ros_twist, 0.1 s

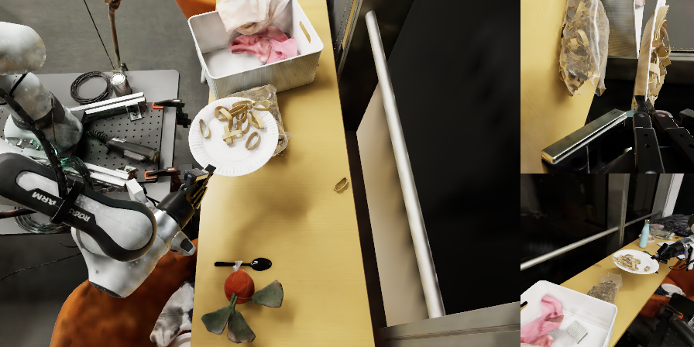R 492 -199 208, 47 85 -23, 11 20 97, 2. Camera 618 -590 956, 0 46 -89, 100 0 0

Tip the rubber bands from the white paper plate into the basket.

twist: {linear: {x: 0.005, y: 0.139, z: -0.002}, angular: {x: 0.01, y: 0.00, z: 0.10}}
gripper: {position: 0.000}
